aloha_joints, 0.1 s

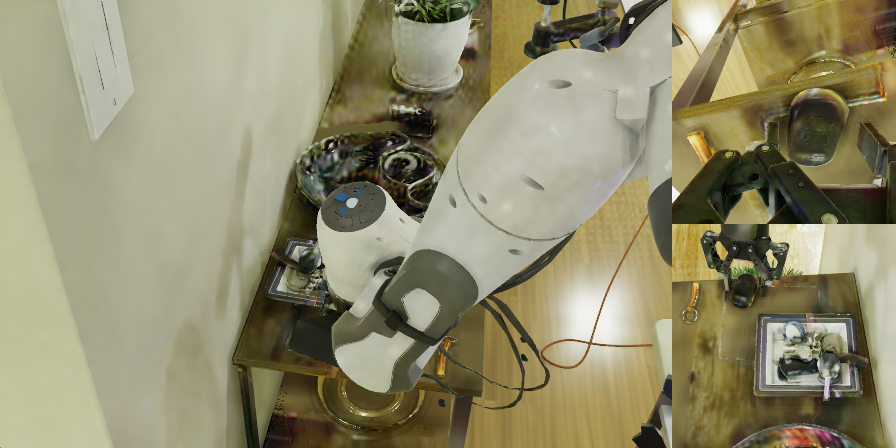R joints 25 47 -37 -123 25 159 78, 512 -209 15, -7 -30 -95, 96 -27 1, 60. Camera 448 501 803, 13 -77 -62, -99 -17 0
[0.433, 0.829, -0.652, -2.144, 0.444, 2.782, 1.363, 0.69]

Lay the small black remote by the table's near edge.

[0.435, 0.826, -0.654, -2.150, 0.441, 2.781, 1.362, 0.69]
